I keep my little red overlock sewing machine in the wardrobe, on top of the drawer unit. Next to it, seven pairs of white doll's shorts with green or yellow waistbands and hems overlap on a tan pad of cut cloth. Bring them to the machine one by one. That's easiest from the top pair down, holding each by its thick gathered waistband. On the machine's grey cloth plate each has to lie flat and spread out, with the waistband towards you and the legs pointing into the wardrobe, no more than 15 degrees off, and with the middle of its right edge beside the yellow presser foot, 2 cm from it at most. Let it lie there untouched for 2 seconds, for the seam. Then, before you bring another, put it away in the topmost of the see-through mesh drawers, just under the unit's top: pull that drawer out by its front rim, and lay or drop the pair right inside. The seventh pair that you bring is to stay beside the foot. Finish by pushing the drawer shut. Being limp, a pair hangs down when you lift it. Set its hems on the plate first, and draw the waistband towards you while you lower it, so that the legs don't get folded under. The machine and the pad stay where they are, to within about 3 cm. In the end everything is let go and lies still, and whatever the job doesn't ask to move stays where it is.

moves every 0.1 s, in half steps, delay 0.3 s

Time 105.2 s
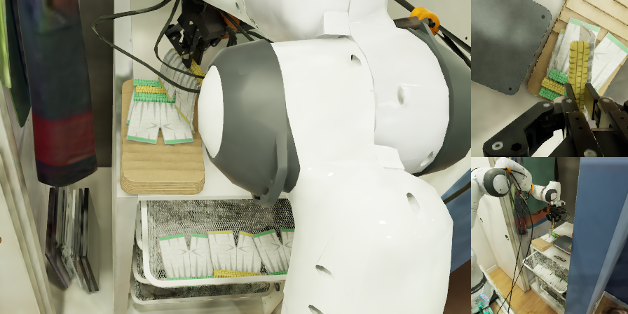C554 R518673427498600497408497460017e536569316

R526484554505580493490
R531484555505576493490
R545486562505588493490
R558488564505602493490
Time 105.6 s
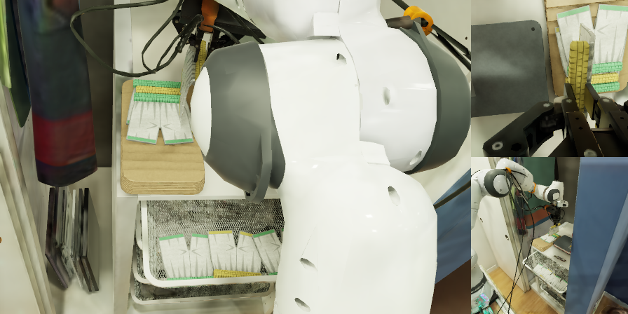C554 R522674430498600497400498509017e535571317

R567492569505612493490
R573496569505618493490
R567496566503614492490
R562496563503608492490
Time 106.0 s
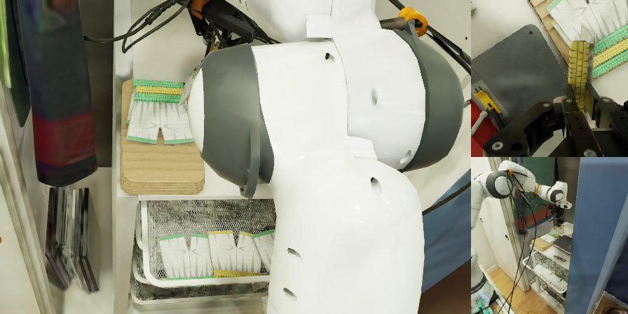C554 R528674433497600497413499549017e535574319

R547496555503592492490
R533496545503578492490
R528508523503552492490
R528518502505530493490
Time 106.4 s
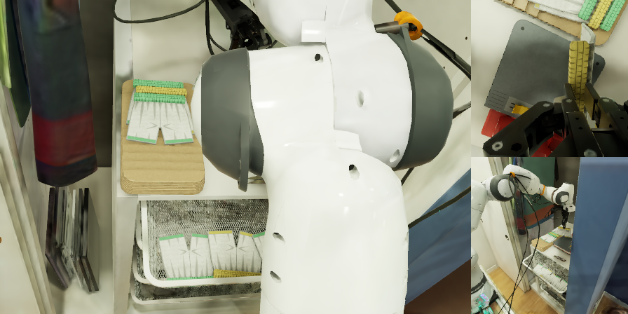C554 R539676438497600497455501589017e536578323

R526532478505514493490
R526542457508506493490
R524546439508502493490
R520542428507500496490
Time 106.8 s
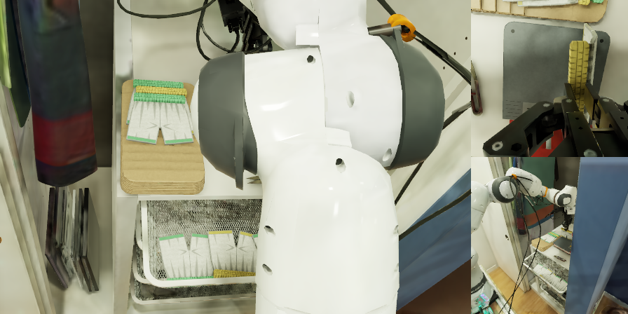C554 R545681438497600497481503598017e536580324

R517534422507498496490
R519528423507496496490
R515518437509494498490
R512510453509494498490
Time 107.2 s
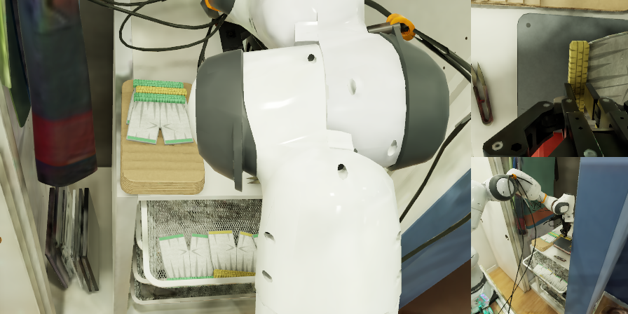C554 R549694428499600496484504599017e536577322

R508502475509494498490
R503496495509494498490
R499494511509494498490
R497494521510494499490
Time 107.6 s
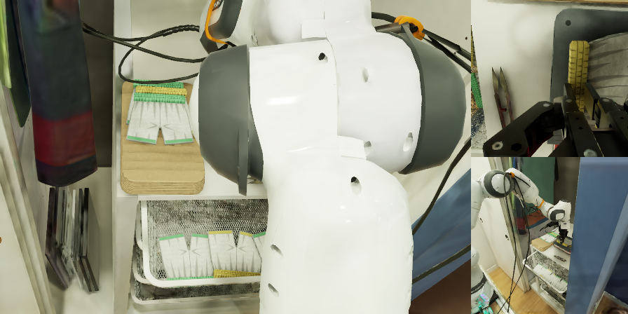C554 R551700418500600496485504599017e536573319

R498494525510494499490
R498498528509492498490
R498494528509492498490
R498492531509492498490
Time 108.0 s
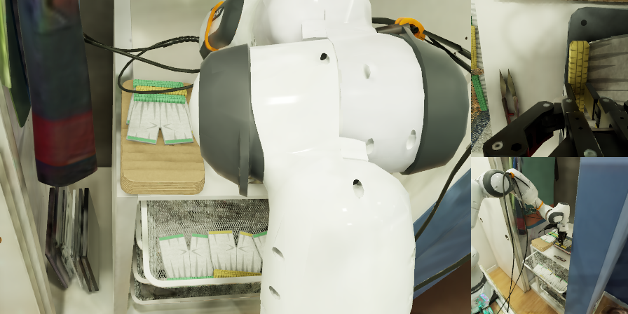C554 R551703415499600496486504599017e535573319

R498492531509492498490
R498492531509492498490
R498492531509494498490
R498492531509494498490
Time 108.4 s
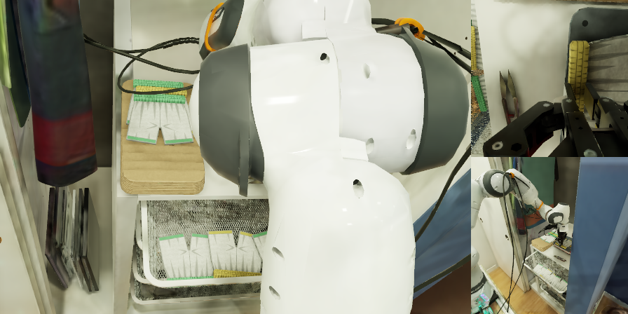C554 R551703415499600496485504599017e535573319

R498494525506494498490
R500494518503496497490
R500494516
R502496511
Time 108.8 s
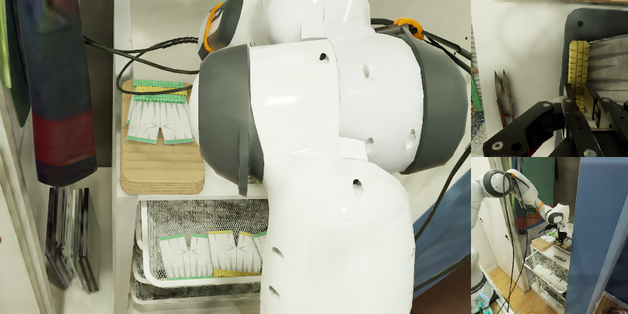C554 R551703417499600498484501599017e535573319

R504498507
R504500502
R504500499
R505500496
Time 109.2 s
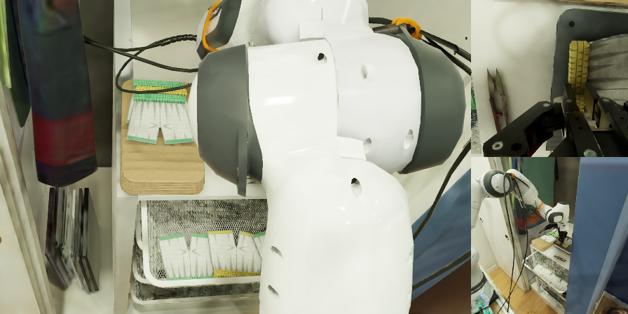C554 R550702419499600500482500598017e535573319

R503498495
R502498496
R500498494
R499498496
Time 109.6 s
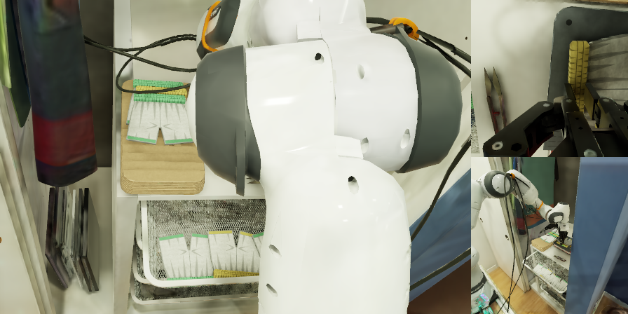C554 R551703419500600500482500598017e535574319

hold
hold
hold
hold
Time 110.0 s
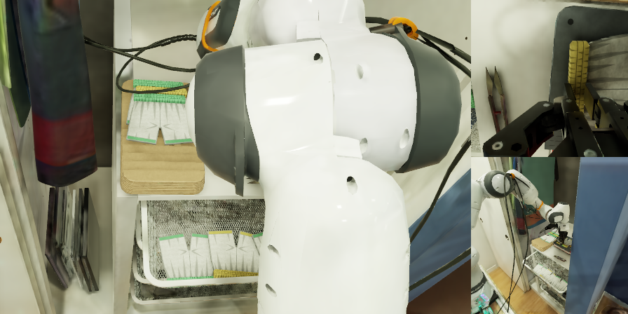C554 R551703419500600500482500598017e535574319

R502498499500500500516
R502498499500500500516
R502498499500500500516
R502496499500500500508
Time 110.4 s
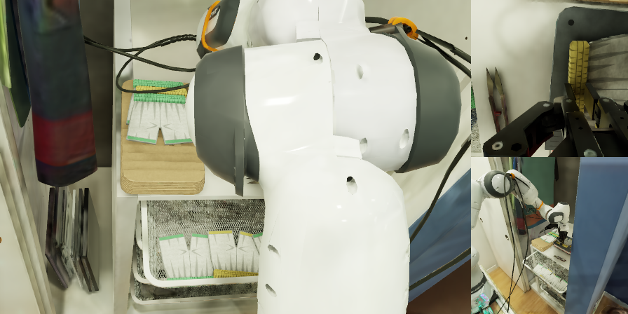C554 R551703419500600499482501598017e535574319

R502490499
R500482500
R500468497
R499456493
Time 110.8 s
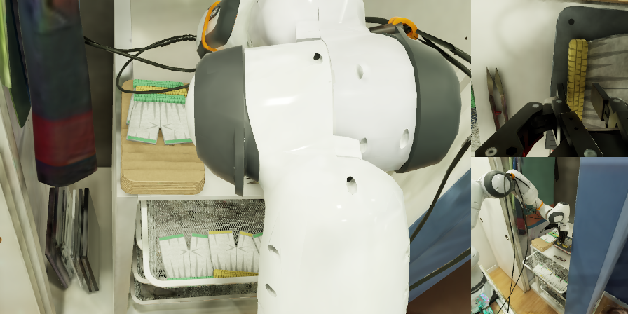C554 R551703419500600499482501598033e535574319

R498456489
R497462487
R495474485
R495488485
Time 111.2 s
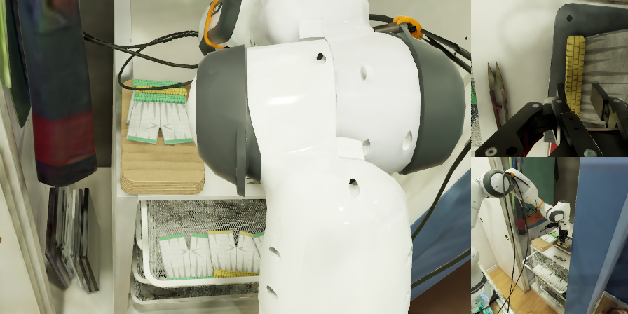C554 R552699420501600499481501598033e535572318

R495496485
R495498485
R495498485
R497498487
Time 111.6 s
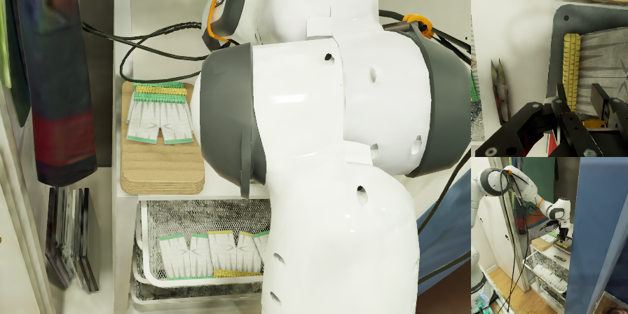C554 R552696420500600500481501598033e535571317

R497498487
R498496491
R499496496
hold
hold
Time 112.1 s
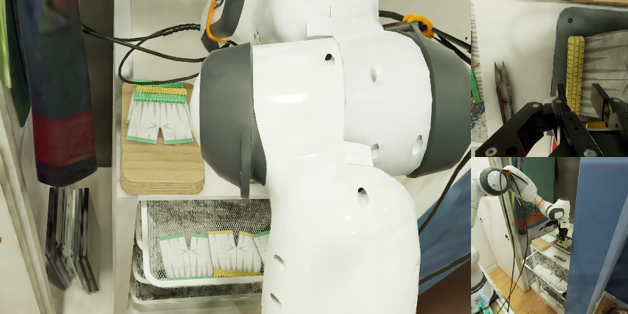C554 R551696418500600499482501598033e535570316

R501502504
R501502504
R501502504
R501502504
